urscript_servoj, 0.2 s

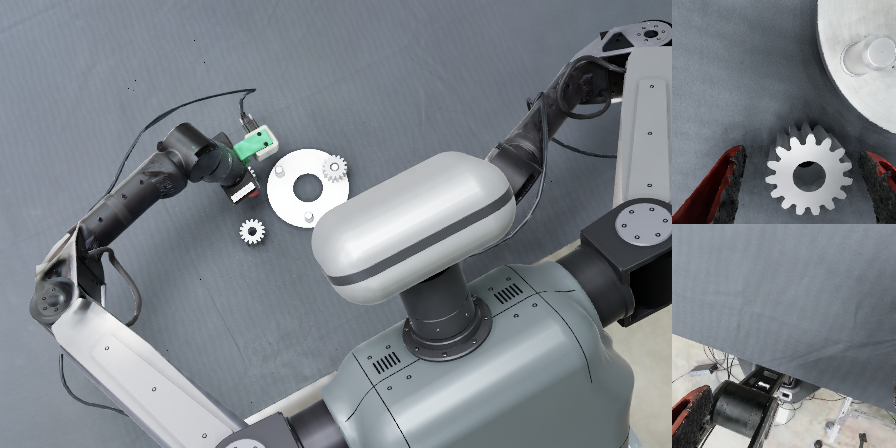R joints 10 136 -19 -33 -89 102, 152 -142 115, -6 27 -96, 19 -94 -28, 92. L joints -18 155 -86 20 67 15, 438 82 24, 2 -25 -97, -100 -6 0, 58. Camera 19 142 1368, 20 -11 -97, -50 -87 0
servoj([0.1807, 2.3681, -0.3264, -0.5723, -1.5487, 1.7882]) # right
rq_move(2) # right
servoj([-0.3110, 2.7072, -1.4956, 0.3423, 1.1686, 0.2612]) # left
rq_move(95) # left

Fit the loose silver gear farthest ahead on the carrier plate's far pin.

rq_move(0) # right
rq_move(106) # left
